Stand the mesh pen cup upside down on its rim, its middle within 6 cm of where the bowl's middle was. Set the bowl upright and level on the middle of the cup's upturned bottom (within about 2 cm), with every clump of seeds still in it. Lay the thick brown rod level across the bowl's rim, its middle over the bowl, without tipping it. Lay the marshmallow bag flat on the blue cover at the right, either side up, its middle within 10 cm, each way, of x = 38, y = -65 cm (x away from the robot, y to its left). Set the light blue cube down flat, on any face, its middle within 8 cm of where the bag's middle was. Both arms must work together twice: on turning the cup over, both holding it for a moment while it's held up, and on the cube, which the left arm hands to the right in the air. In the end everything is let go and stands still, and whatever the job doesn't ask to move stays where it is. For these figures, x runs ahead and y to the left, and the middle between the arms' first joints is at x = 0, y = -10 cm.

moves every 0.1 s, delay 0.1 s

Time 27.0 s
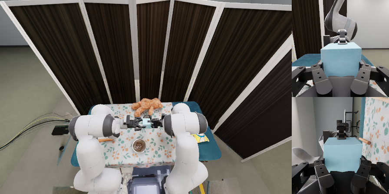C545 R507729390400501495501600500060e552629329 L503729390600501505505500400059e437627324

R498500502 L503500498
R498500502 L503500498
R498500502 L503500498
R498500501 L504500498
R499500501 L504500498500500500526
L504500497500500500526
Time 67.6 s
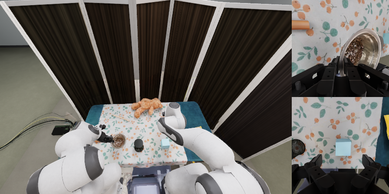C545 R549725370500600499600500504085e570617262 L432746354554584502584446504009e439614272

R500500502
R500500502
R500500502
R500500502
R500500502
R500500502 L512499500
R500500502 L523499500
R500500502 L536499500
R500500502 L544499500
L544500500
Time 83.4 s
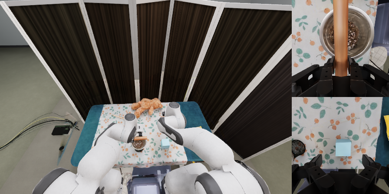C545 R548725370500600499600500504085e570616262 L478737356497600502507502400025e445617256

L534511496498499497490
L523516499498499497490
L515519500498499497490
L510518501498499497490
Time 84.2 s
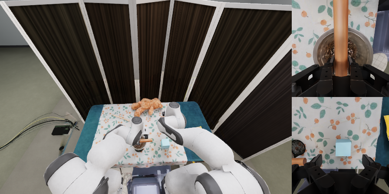C545 R548725370500600499600500504085e570616262 L487744355498600501507501400025e447616265

L500501501499499499530
L500501501499499499530
L500501501499499499522
L500501501499499499513
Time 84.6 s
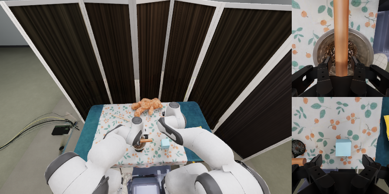C545 R548725370500600499600500504085e570616262 L487744355498600501507501400047e447615266

hold
hold
hold
hold
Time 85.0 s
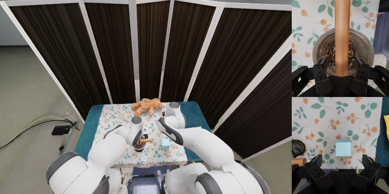C545 R548725370500600499600500504085e570616262 L487745355499600501509501400055e447615266

hold
hold
hold
hold
L500487500
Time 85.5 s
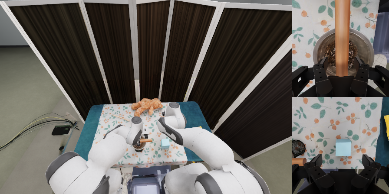C545 R548725370500600499600500504085e570616262 L487745355499600501508501400055e447616266

L500475500
L495454500
L489436499
L477428500
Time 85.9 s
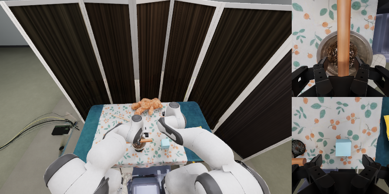C545 R548725370500600499600500504085e570616262 L488737357500600499507499400055e446617261

L468427500
L465440498
L466453497
L472468496
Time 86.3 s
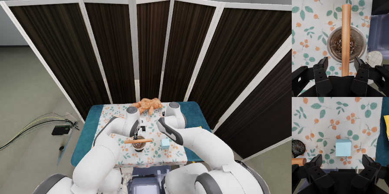C545 R548725370500600499600500504085e570616262 L482721358502600500508500400055e444619251

L477478495
L483487494
L487491494
L489494494
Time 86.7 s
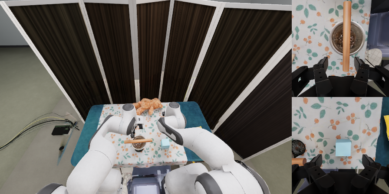C545 R548725370500600499600500504085e570616262 L478715359502600501508501400055e444621247

L490494494
L490494494
L490494494
L492495495
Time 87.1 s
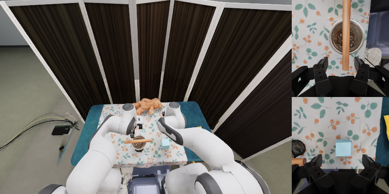C545 R548725370500600499600500504085e570616262 L477715358501600501507500400055e443621246

L495496496
L498498497
L500500498
L501501499
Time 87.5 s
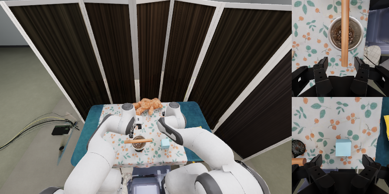C545 R548725370500600499600500504085e570616262 L475713357499600500507501400055e443622245

L501502499
L501503499
L501503499
L501503499
L501503499
L501502500
L500502500
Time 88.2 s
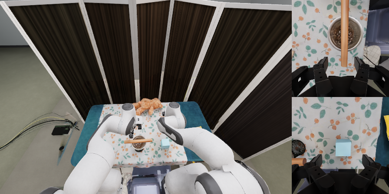C545 R548725370500600499600500504085e570616262 L476713357499600500507500400055e443622245

hold
hold
hold
hold
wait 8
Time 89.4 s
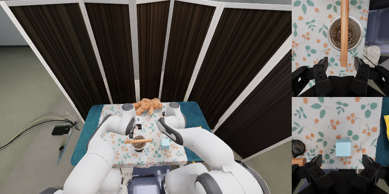C545 R548725370500600499600500504085e570616262 L475713357499600500508500400055e443622245

hold
hold
hold
hold
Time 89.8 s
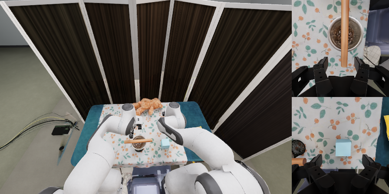C545 R548725370500600499600500504085e570616262 L475714357499600500508500400055e443622245

done
